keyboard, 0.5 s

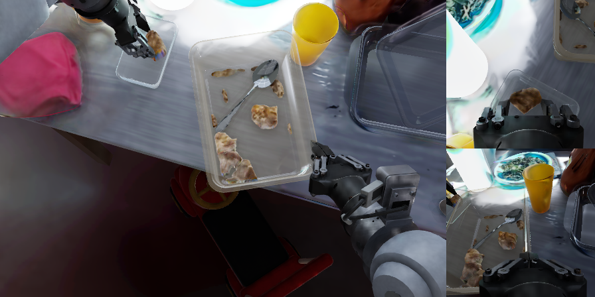R 141 731 178, -22 70 68, 98 16 15, 2. L -134 769 376, 27 96 6, 25 -1 -97, 52. Camera 811, 0 97 23, 100 0 0

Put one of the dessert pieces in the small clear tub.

R> x2 L> f15 x4
